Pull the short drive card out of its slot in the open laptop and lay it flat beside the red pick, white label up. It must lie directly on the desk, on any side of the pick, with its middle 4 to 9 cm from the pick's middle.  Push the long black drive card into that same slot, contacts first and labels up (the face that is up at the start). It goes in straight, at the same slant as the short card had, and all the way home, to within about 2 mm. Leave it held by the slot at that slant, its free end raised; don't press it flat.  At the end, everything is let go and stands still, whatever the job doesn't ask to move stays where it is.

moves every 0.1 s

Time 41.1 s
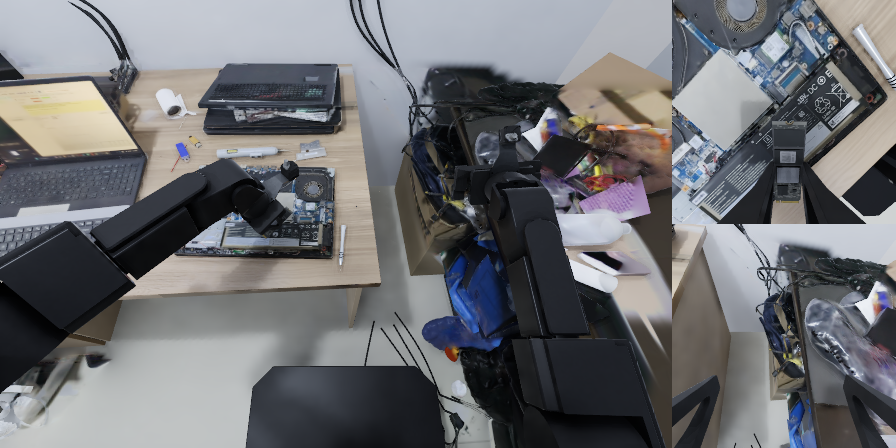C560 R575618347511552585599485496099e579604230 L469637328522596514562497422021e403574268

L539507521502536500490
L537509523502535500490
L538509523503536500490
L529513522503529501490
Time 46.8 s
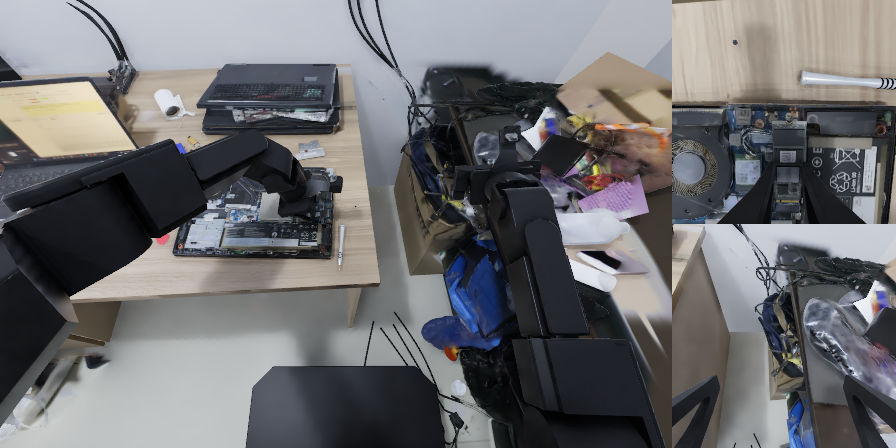C560 R575618347511552585599485496099e579604230 L485648338531595499497500400021e425564293

L490504499
L490504500
L490504500
L490505499
L490504500
L491503500
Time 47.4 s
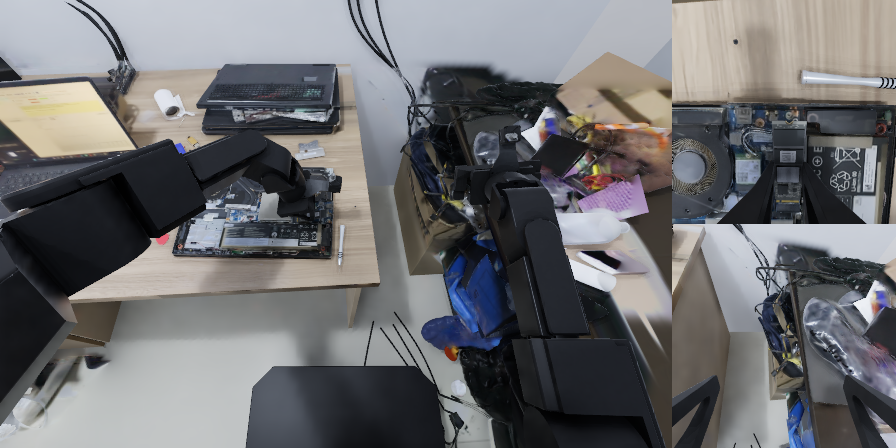C560 R575618347511552585599485496099e579604230 L484648338531595499497500400021e424564293

L492503500
L492503500
L493503501
L493502501
L493503500
L492503500
L493503501
L493502501
L493503501
L493503501
L493503501
L497502500
L500501499
L502500499
L502500499
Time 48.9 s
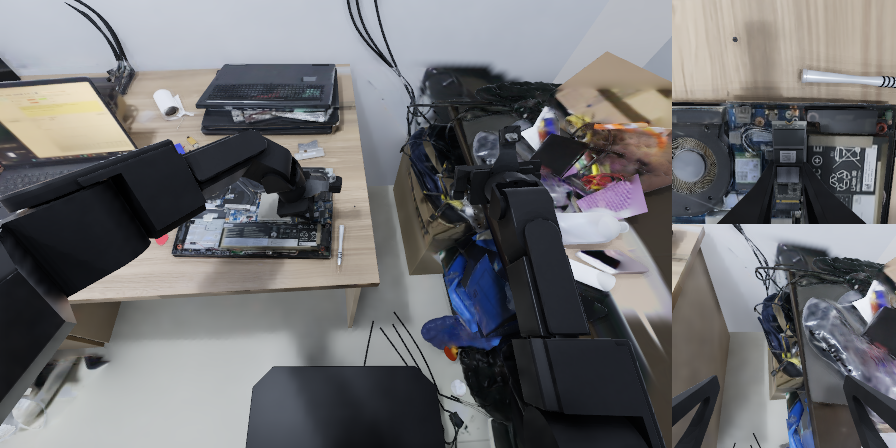C560 R575618347511552585599485496099e579604230 L484648338530595499498500400021e424564293

L502500499
L500501499
L498502499
L496502500
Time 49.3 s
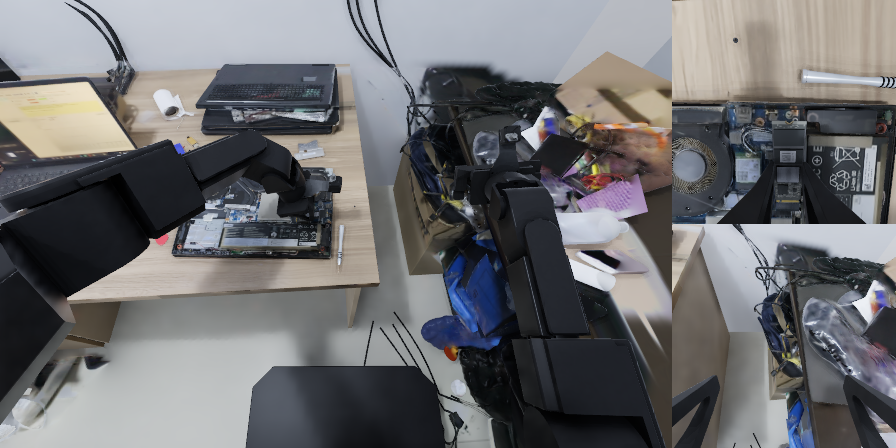C560 R575618347511552585599485496099e579604230 L484648338530595499498500400021e424564293

L494503500
L494503500
L494503501
L494503501
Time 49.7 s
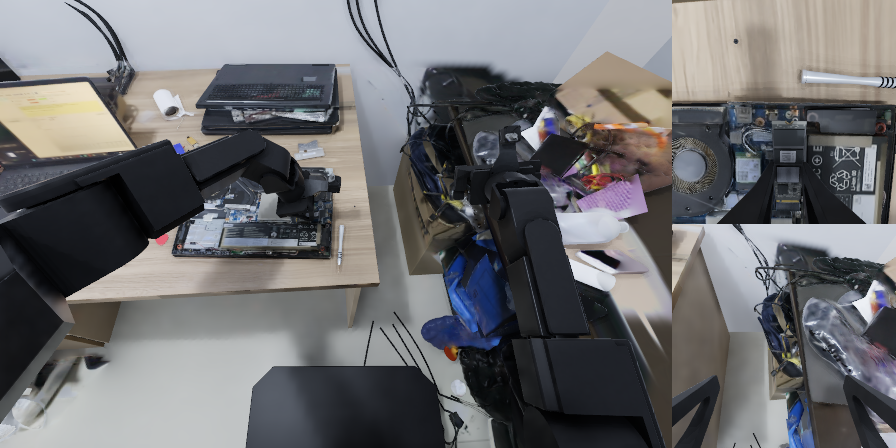C560 R575618347511552585599485496099e579604230 L484648338531595499497500400021e424564293

L494503501
L494503500
L494503500
L494503501
L495503501
L494503501
L494503501
L495503500
L495503501
L495503500
L499502500
L502502499
L504502499
L504502498
L504503497
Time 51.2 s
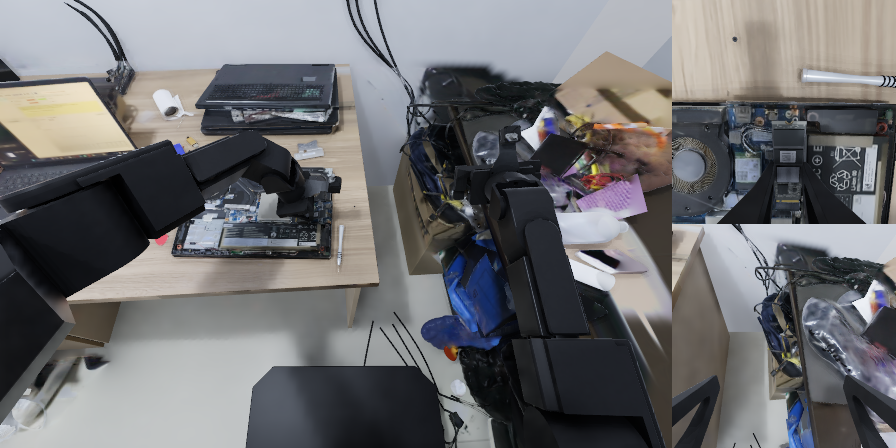C560 R575618347511552585599485496099e579604230 L484648338530595499498500400021e424564293

L503504498500499500490
L501504498
L499503499
L499502500
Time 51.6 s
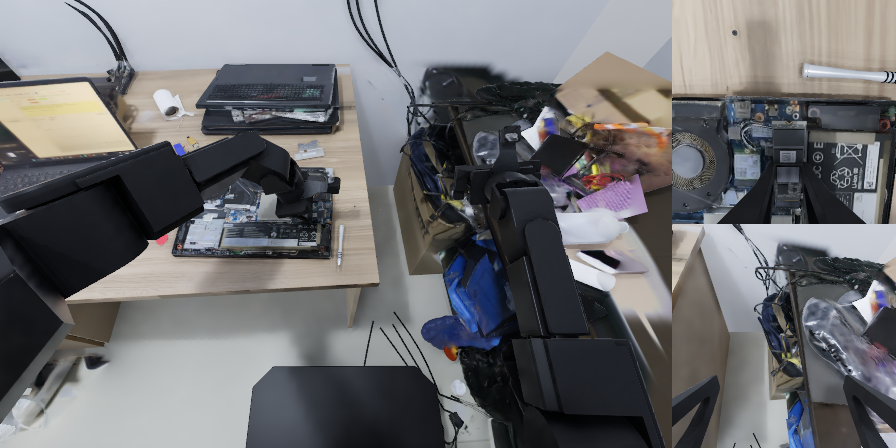C560 R575618347511552585599485496099e579604230 L483649338529596500498500400021e424564293

L499502500
L499502500
L499502500
L499502500
L499502500
L499502500
L499502500
L499502500
L499502500
L499502500
L499502500
L499502500
L499502500
L503500500
L508499501500501500490
L508499501500501499522
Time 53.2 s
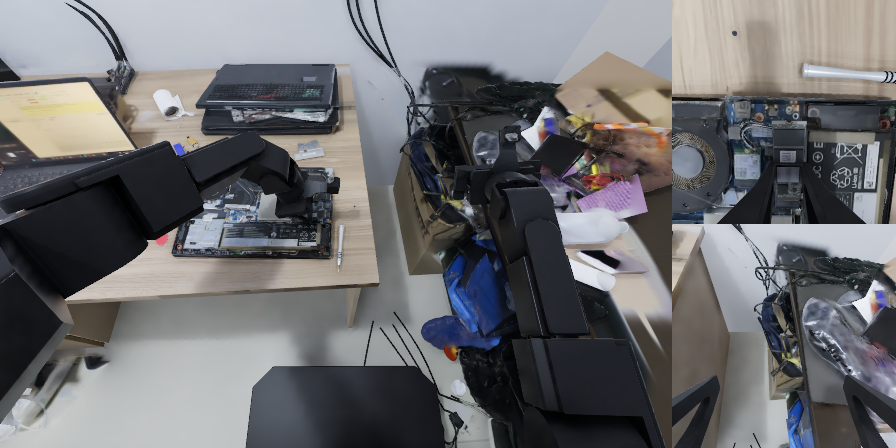C560 R575618347511552585599485496099e579604230 L483649338529596500498500400023e424564292

L508499501500500499522
L510499500500501499516
L519494498500502496500
L520494498500502496500
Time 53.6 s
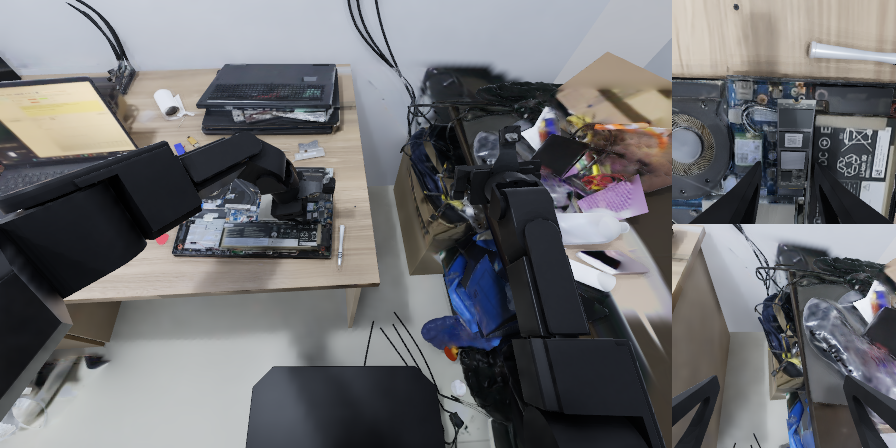C560 R575618347511552585599485496099e579604230 L480650339526596500500500400041e423564292

L520495498500502496500
L519495498500503496500
L511483498500502497500
L504471498
L500463500502502497500
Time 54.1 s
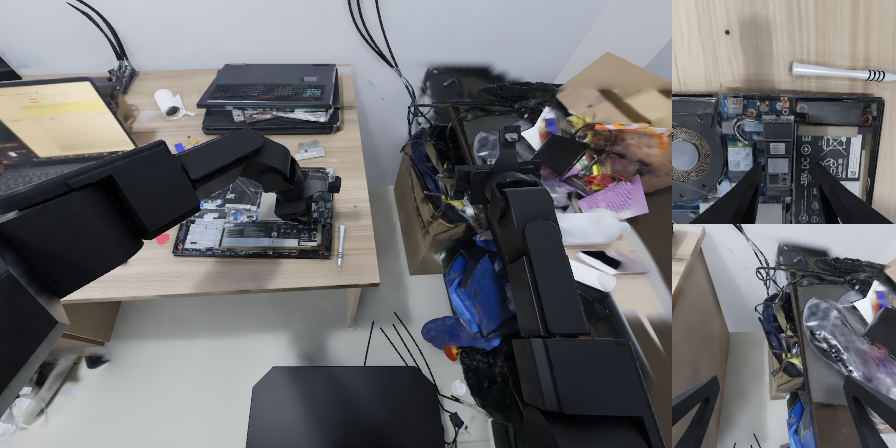C560 R575618347511552585599485496099e579604230 L482645336527596497498498400041e422563292

L489461506503500498500
L493473507
L502485506502501498500
L505494503
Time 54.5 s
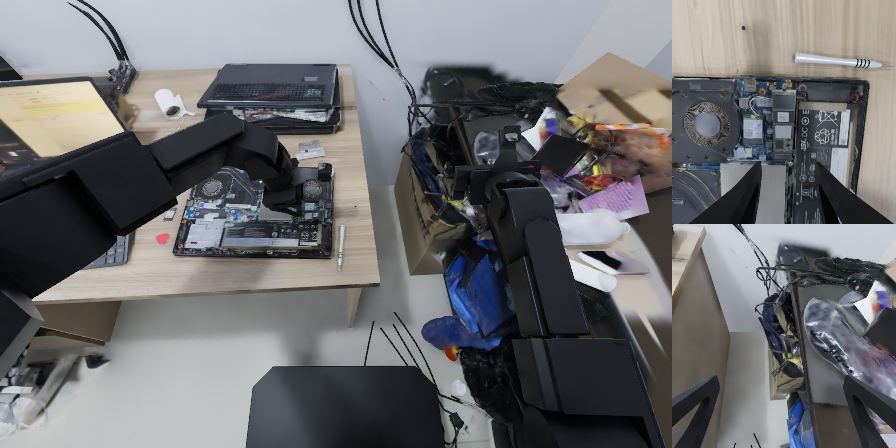C560 R575618347511552585599485496099e579604230 L479638337527596499499499400041e416561291

L505495503
L503495503
L503495503
L503496503
L503497503
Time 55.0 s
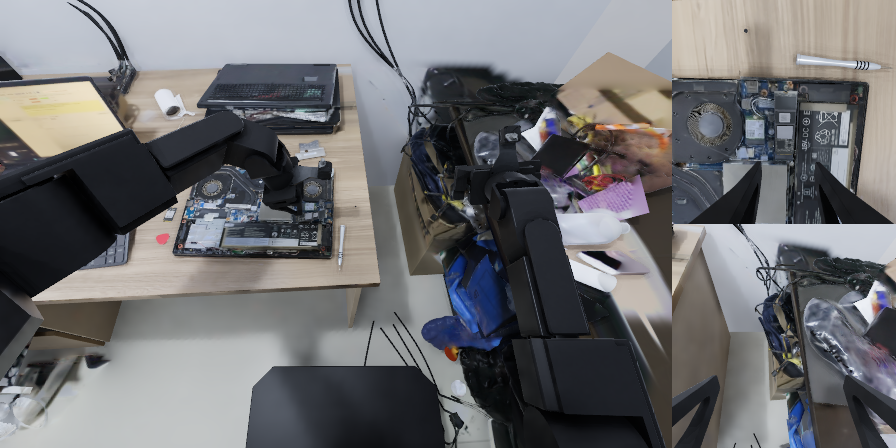C560 R575618347511552585599485496099e579604230 L479637338528596499499499400041e416560291

L502498501
hold
hold
hold
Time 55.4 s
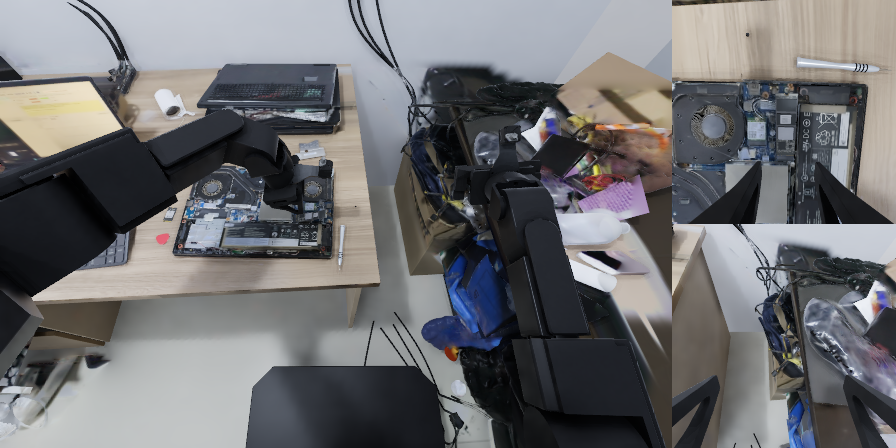C560 R575618347511552585599485496099e579604230 L479636338528596499498499400041e416560291

hold
hold
hold
hold
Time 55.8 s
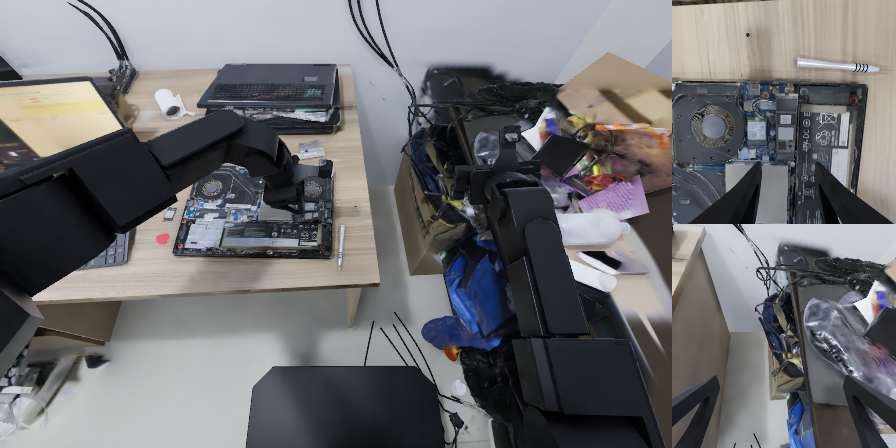C560 R575618347511552585599485496099e579604230 L479636338528596499498500400041e416560291

hold
hold
hold
hold
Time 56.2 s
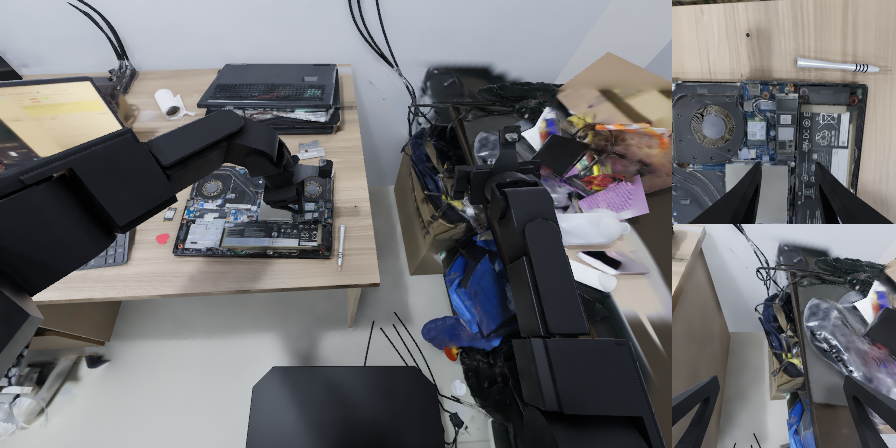C560 R575618347511552585599485496099e579604230 L479636338528596499498500400041e416560291

hold
hold
hold
hold
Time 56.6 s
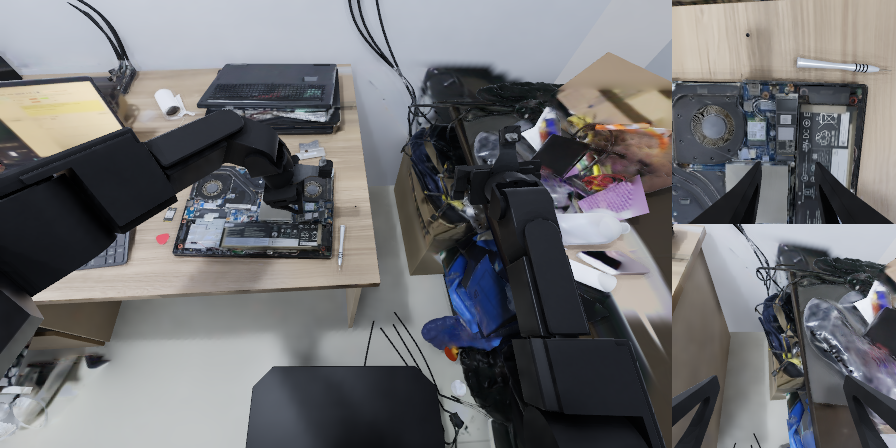C560 R575618347511552585599485496099e579604230 L479636338529596499498500400041e416560291

done
